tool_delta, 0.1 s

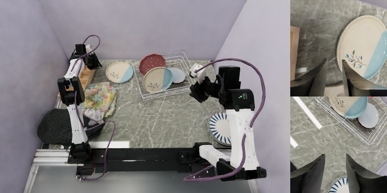R 232 610 407, -53 60 60, 60 -24 76, 40. L -315 872 782, 28 71 64, 90 -42 8, 28. Camera 955, 2 85 52, 100 -2 0

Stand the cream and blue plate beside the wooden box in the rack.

R500500500500500500501 L478502514498493494501
